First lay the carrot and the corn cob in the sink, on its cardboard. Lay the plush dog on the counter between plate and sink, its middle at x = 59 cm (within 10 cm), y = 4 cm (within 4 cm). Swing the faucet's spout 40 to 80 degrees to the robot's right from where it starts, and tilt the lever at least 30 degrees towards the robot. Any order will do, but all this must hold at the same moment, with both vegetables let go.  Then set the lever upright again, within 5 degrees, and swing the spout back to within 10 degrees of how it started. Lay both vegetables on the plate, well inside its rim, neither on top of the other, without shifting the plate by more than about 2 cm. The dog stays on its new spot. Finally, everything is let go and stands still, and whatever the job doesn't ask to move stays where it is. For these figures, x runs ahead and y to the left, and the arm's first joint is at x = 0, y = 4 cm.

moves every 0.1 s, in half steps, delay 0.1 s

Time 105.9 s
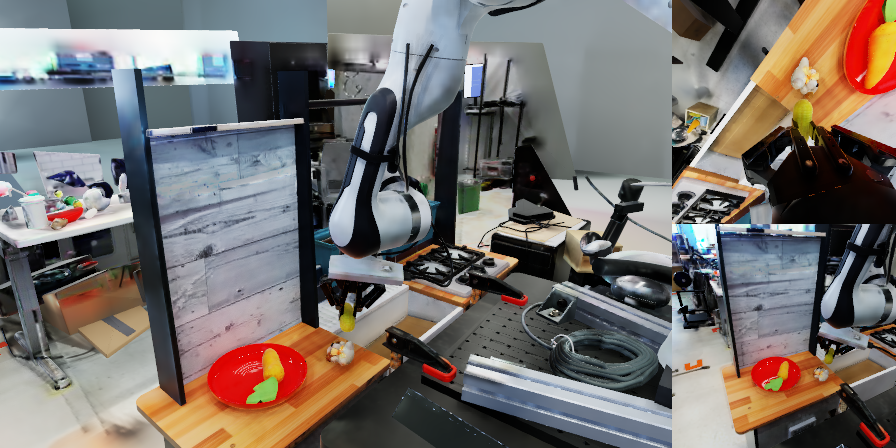C519 R505622457486598515401487495022e553467404

R434470468499500498490
R424470464499498498490
R440474471
R438476468500500500490
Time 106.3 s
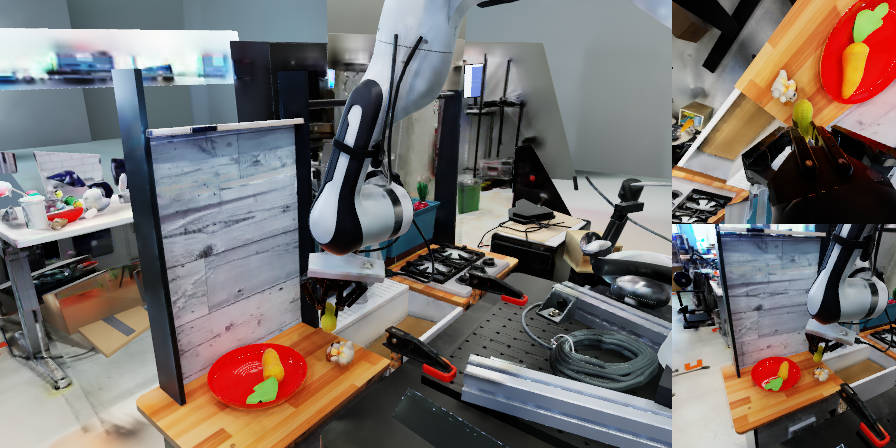C519 R494619452486598514401487492022e549466398

R436478464500498500490
R427480458502498499490
R444482469
R439488462502500499490
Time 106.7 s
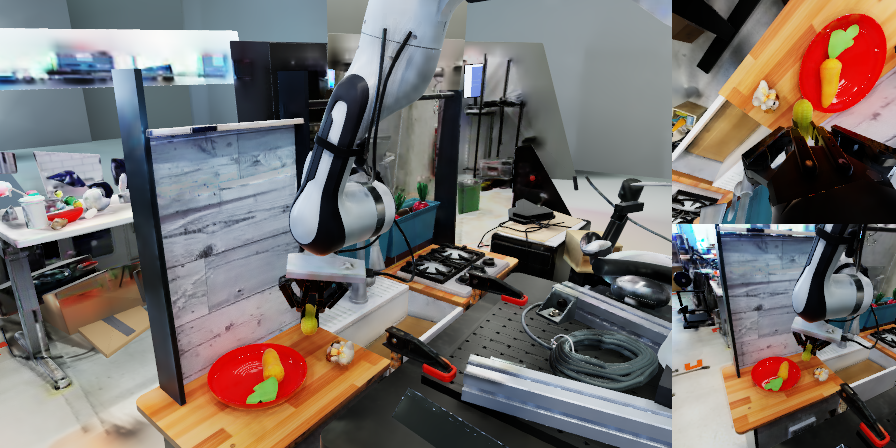C519 R485617446486598513402487488022e545466393

R439494458502498499490
R430498451502496499490
R444500466
R442510463504498500490
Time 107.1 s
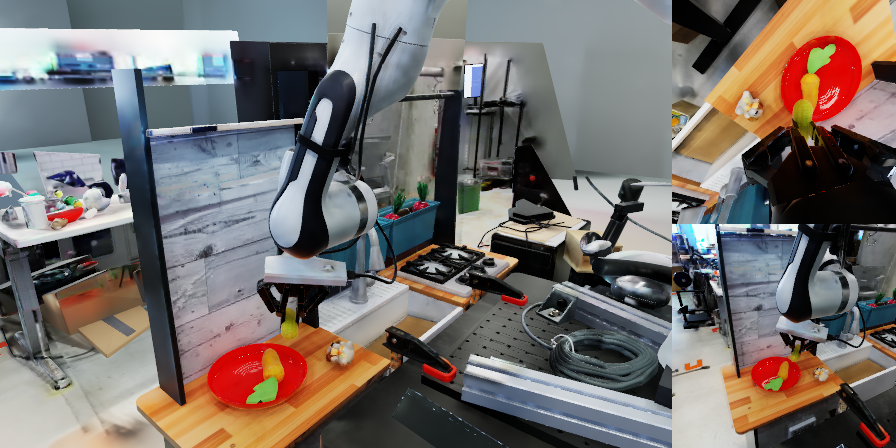C519 R476616438486598512402488483022e542466388

R439518462504498500490
R432526455504496500490
R444522466
R443532464503498501490
